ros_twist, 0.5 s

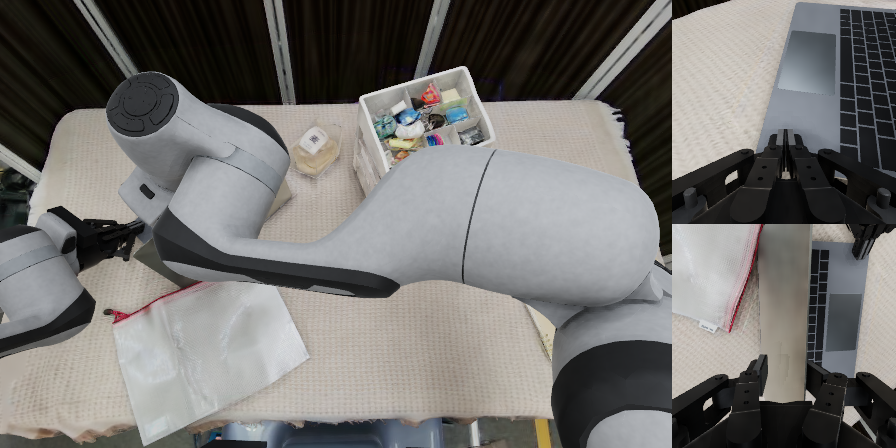R 520 228 200, 11 10 -99, 65 74 15, 30. L 522 443 33, 61 -38 -70, -53 -85 0, 1. Camera 260 8 831, 34 1 -94, 3 -100 0

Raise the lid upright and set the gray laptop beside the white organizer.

right_twist: {linear: {x: -0.040, y: -0.045, z: -0.005}, angular: {x: -0.01, y: 0.06, z: 0.00}}
right_gripper: {position: 0.000}
left_twist: {linear: {x: 0.000, y: 0.000, z: 0.000}, angular: {x: 0.00, y: 0.00, z: 0.00}}
left_gripper: {position: 0.000}
